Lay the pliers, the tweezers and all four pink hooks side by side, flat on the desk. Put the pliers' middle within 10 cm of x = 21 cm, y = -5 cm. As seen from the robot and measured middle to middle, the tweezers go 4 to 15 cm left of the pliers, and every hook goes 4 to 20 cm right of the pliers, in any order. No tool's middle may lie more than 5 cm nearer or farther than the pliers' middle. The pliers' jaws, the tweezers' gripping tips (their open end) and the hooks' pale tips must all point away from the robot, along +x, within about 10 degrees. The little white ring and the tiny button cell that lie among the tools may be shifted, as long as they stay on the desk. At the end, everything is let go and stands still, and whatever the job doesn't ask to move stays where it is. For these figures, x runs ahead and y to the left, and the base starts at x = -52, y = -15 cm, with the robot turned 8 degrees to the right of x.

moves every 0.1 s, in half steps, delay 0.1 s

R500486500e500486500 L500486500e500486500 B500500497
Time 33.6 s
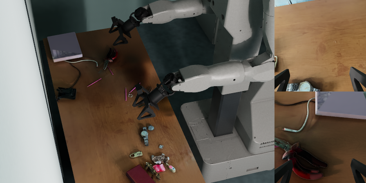C545 R467863718424564490474483595089e614827747 L500862581427564476479512597089e645827623 E500562

R496464499e496472501 L500472500e500472502
R494452499e496460501 L500460502e500460502
R496450499e496456499 L500456502e500456502
R497448497e496456499 L500456500e500456502
R497448497e498456501 L500456500e500456502
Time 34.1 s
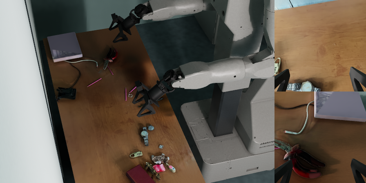C545 R467858718424564490474483595089e615821747 L500857581427564476479512597089e644822623 E500562

R496448499e496456501 L500456500e500456502
R496450501e496456499 L500456500e500456500
R496450499e496456499 L500456502e500456500
R497448497e496456501 L500456502e500456502
R496448499e496456501 L500456500e500456502
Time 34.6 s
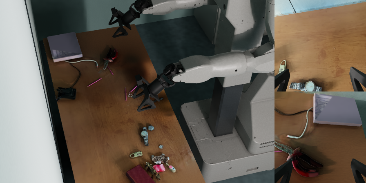C545 R467849718424564490474483595089e615813747 L500848581427564476479512597089e644813623 E500562

R496450499e496456499 L500456500e500456502
R495448497e496456499 L500456500e500456500
R496448499e496456501 L500456502e500456500
R496448499e498456501 L500456500e500456502
R496450499e498456500 L502456500e500456502
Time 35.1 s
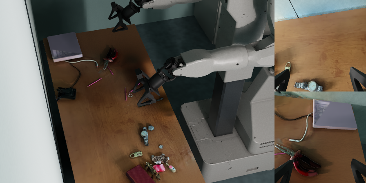C545 R467840718424564490474483595089e615804747 L500839581427564476479512597089e644804623 E500562

R496450499e496456499 L501456502e500456502
R496448499e496456499 L500456500e500456500
R496448499e496456501 L500456500e498456500
R497448497e496456501 L500456500e500456502
R497450497e498456501 L500456502e500456502
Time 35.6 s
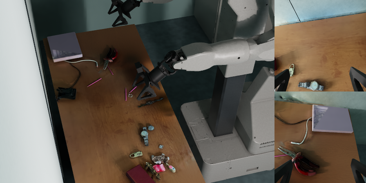C545 R467832718424564490474483595089e615795747 L500830581427564476479512597089e644796623 E500562

R496448499e496456499 L500456502e500456502
R496448499e496456499 L500456500e500456502
R494448499e496456499 L500456500e500456500
R494462499e496468501 L500468500e500468500
R496476499e498482501 L500484500e500482502
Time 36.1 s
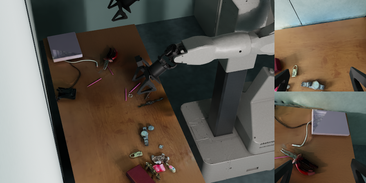C545 R467824718424564490474483595089e615787747 L500822581427564476479512597089e644788623 E500562

R496486499e498492501 L500494500e500492502
R496490499e498496500 Le500496502
R496490499e498496500 Le500496500
R497490497e498496500 Le500496500
R498492500
R498494500
R500496500
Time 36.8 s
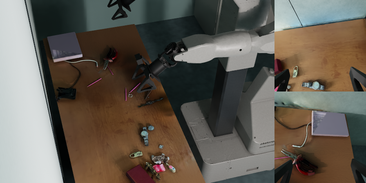C545 R467822718424564490474483595089e615786747 L499820581426563476479512597089e644786623 E500562

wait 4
R507498514 B504503503
R515498531500502500500 B507507507
R519498540 B511510509
R522504545500504498500 B514512510
R521504538 B515513510
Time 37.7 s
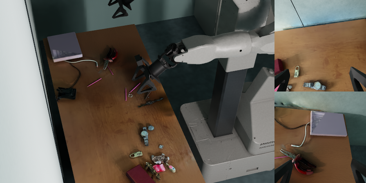C545 R468820720423563491474483595089e616785747 L499820580427563476478512597089e644786622 E500562

R519498536500504500500 B515513511
R521500539 B515514511
R522502541500504500500 B515514511
R522502540 B515514511
R522500540500502500500 B515513511
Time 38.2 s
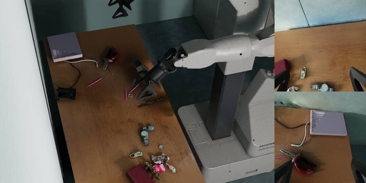C545 R468821720424564491474483595089e616785746 L499820571427563474476512596089e643786617 E500562

R522500540500502500500 B515513511
R521500542 B515513510
R521502540500504500500 B515513511
R522500538 B515514511
R521500538 B515514511
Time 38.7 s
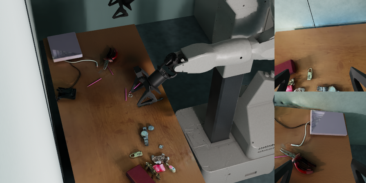C545 R468821720424564491474483595089e616783745 L499820561428563472473512595089e641786612 E500562

R521500538500502500500 B515514511
R520500540500504500500 B515513511
R520500541 B515513510
R520500539500504500500 B515513510
R522500540 B515513511
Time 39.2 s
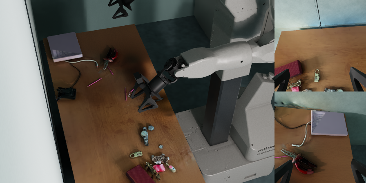C545 R468821720424564490474483595089e616782743 L499820553429563470470512595089e640786608 E500562

R520500539 B515513511
R520500537500502500500 B515513511
R521500542 B515513511
R521498540500504500500 B515514510
R522500538 B515514510
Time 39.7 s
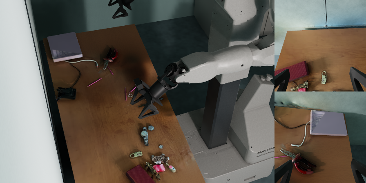C545 R468821720424564491474483595089e617780741 L500820544430563467467512594089e638786603 E500562

R521500538500504500500 B515514510
R522500537 B515513511
R521500539500502500500 B515513511
R521500539500504500500 B515513511
R521500539 B515513511
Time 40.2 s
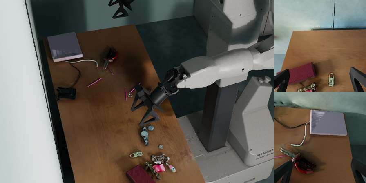C545 R468821720424564491474483595089e617778739 L500820535431563465464512593089e637786598 E500562

R521500537 B515513511
R521500537500502500500 B515513511
R522500540500504500500 B515513511
R520498538 B516513511
R521500536498502499500 B516513511
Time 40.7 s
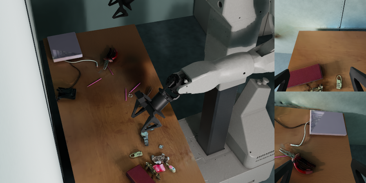C545 R468821721424564491475483595089e617775737 L501820527432563464462512592089e637786593 E500562

R522502539500504500500 B516513510
R522500539 B515514510
R521500539500504500500 B515514510
R522502537 B515514511
R522500537 B515513511
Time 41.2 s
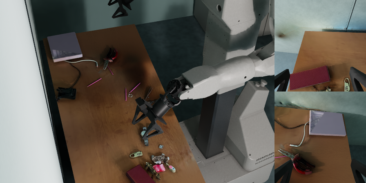C545 R467821721423564491474482595089e617773734 L502820518433563462459512591089e636786588 E500562

R522500537498502499500 B515513511
R522500540500504500500 B515513511
R521500538 B515513511
R523502534498504499500 B515513511
R523502537 B515513511
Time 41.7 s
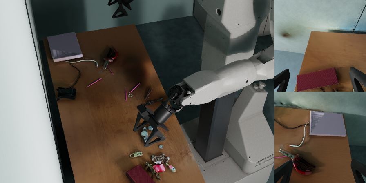C545 R467821721423564491474482595089e616769731 L504820508434563460457512589089e635786583 E500562

R522500539500504500500 B515513510
R522502539 B516513510
R523502538501504498500 B516513510
R524502539 B516513511
R523502540498504499500 B515513511
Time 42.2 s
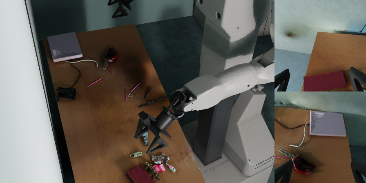C545 R467821720424564491474482595089e616767727 L506820500435563458454512588089e635786578 E500562

R523502541 B515513511
R522502538500504500500 B515513511
R523504539 B515513511
R523504539498504499500 B515513511
R524502542 B515513511
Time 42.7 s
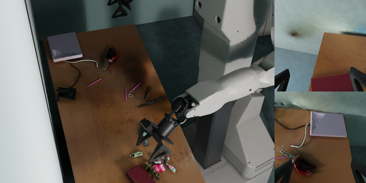C545 R467820720423563490474482595089e615764724 L508820492436563456452512587089e634786574 E500562

R523502542500504500500 B515513510
R524504541 B515513510
R525504539499504497500 B516513511
R524504541499506497500 B516513511
R522502543 B516513511
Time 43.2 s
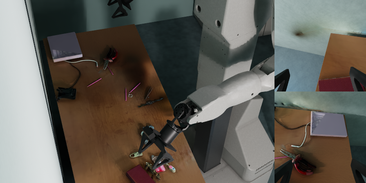C545 R467820720423564490474483595089e614761720 L510820483438563454449512585089e634786568 E500562

R523504539 B515513511
R525504543500504500500 B515513511
R524504543 B515513510
R517504526 B512510507
R509502508 B508506504
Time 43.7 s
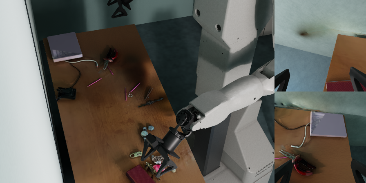C545 R467820720423563490474483595089e613758716 L512820475439563452447512584089e634786564 E500562

B505503502
hold
R503500502
R503500502
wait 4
R505506493501498498464
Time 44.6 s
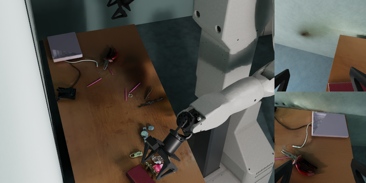C545 R467821718424564490473483595089e613758714 L513820472439563452446512583089e634786562 E500562

R509512487501496496464
R529532454501486488478e509508480
R548552424501476481500e513506477
R565562396503472475500
R569558380505466475500
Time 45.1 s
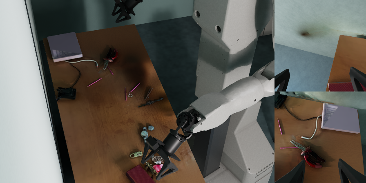C545 R474829709432571482461485591050e615758712 L513820472439563452446512583089e634786562 E500562

R568550384510462475500e503492507
R568552394514464473500e495498504
R564550394514468476500
R567552379512464476500
R562550382515462479500
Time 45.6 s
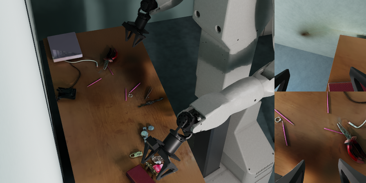C545 R495845678459587471432492573051e615757713 L513820472439563452446512583089e634786562 E500562

R557550393518464481500e458520505
R552548390520466482500e451530493
R551548384519468484500
R552552393517470485500
R536552416518474488500
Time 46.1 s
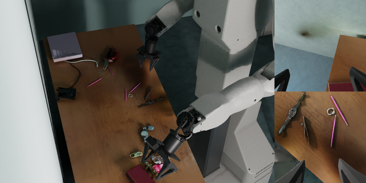C545 R515859647486596476412499547051e605762714 L513820472439563452446512583089e634786562 E500562

R510552454512484494500
R492550477507494497500e480528462
R487536498e500520466
R496522495
R506510492
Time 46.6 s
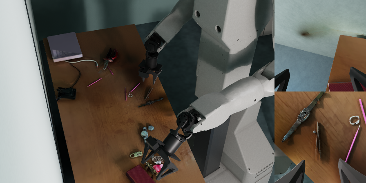C545 R517871640492598484408499539051e597769708 L513820472439563452446512583089e634786562 E500562

R501502496
hold
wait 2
R498512499
R496524499
R497538498
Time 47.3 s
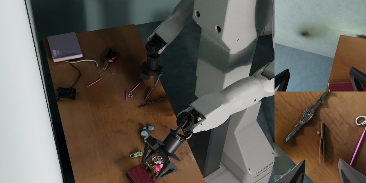C545 R518874640493598484408500539051e598769706 L513820472439563452446512583089e634786562 E500562

R497542491497502501500
R497538491e505516462
R498534492e506514463
R501524491
R498516496
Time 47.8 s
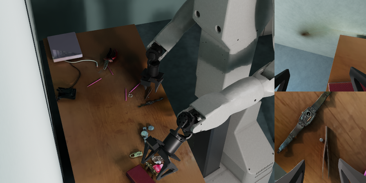C545 R519883638494598482408501539051e598772701 L513820472439563452446512583089e634786562 E500562

R496508499
R494506501
R494502501
R493498500e504502491
R493496500e504500491
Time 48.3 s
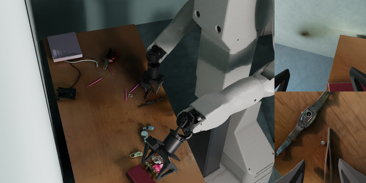C545 R519886638494598482408501539051e598773699 L513820472439563452446512583089e634786562 E500562

R498498496
R498498496
hold
hold
hold
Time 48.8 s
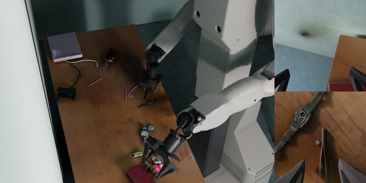C545 R518886638493598482408501540051e598774698 L513820472439563452446512583089e634786562 E500562

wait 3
R500500500
R500504500
R500506500
R500506500
R500504500
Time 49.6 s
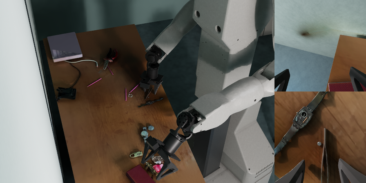C545 R518887638494598482408501539051e598774697 L513820472439563452446512583089e634786562 E500562

R500504500
Re506502487
Re506502487
R501502496
hold
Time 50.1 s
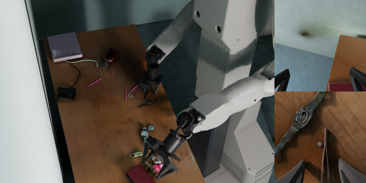C545 R518888638494598482408502539051e599774695 L513820472439563452446512583089e634786562 E500562

hold
R496500502
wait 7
R497504501
R497506501
R496506502
R496508502
R496508502
R496508502
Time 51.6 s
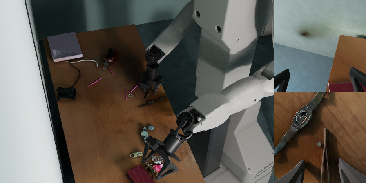C545 R518888638495598482408502539051e598774695 L513820472439563452446512583089e634786562 E500562

R496508502
R496508502
R496508502
R496508502
R496508502
R494506501
R496506502
R496508502
R496508502
R496506502
R496508502
R496502502
R496496502
R496496502
R496494502
R497496505502500501460
R498496503502500501460
R499498502502500501464e506498495
R498498503501500503484
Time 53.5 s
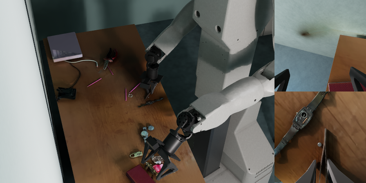C545 R518887638494598482408502539011e599774695 L513820472439563452446512583089e634786562 E500562

hold
hold
hold
R499488502
R500480500
